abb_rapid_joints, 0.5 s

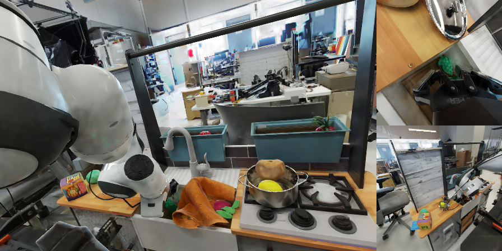R joints -38 92 43 -89 34 197 40, 667 -7 48, 52 27 -81, 78 -53 32, 45. Camera 188 -407 537, 85 42 -31, 38 -90 -20
MoveAbsJ [-38.4,91.9,42.9,-88.5,34.2,197.2,39.6], vmax, fine, tool0;
g_MoveTo 45.5;

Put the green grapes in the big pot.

MoveAbsJ [-38.6,92.7,43.1,-88.4,33.5,197.7,39.5], vmax, fine, tool0;
g_MoveTo 50.9;
